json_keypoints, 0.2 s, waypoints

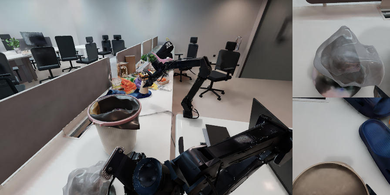R 350 -380 201, 72 5 -69, 3 -100 -3, 62. L 280 361 222, 87 -10 -49, -11 -99 1, 87. Camera 148 523 599, 18 -86 -49, -98 -21 0
{"right": {"points": [262.8, -385.2, 283.4, 348.3, -338.8, 202.0, 350.8, -420.5, 199.3]}, "left": {"points": [176.1, 373.1, 280.7, 274.6, 308.0, 223.1, 286.1, 414.3, 221.9]}}

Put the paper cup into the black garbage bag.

{"right": {"points": [272.8, -359.1, 299.0, 356.2, -310.1, 217.7, 362.4, -388.9, 215.0]}, "left": {"points": [176.0, 373.1, 280.5, 274.5, 307.6, 223.0, 286.1, 414.8, 221.7]}}
